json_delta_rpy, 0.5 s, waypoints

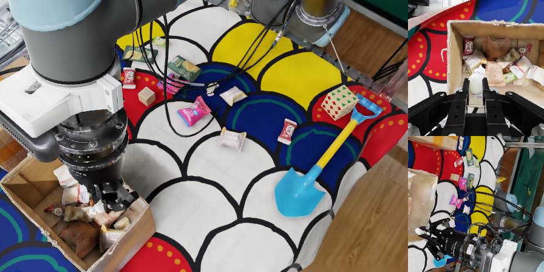R 725 104 199, 17 2 -99, 2 -100 -2, 20. Camera 784 327 744, -41 -28 -87, -62 79 4

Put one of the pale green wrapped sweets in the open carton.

{"arm": {"position": {"x": 13.6, "y": -10.5, "z": -18.3}, "rotation": {"roll": 0.1, "pitch": 0.0, "yaw": 0.1}, "grip": 0.81}}
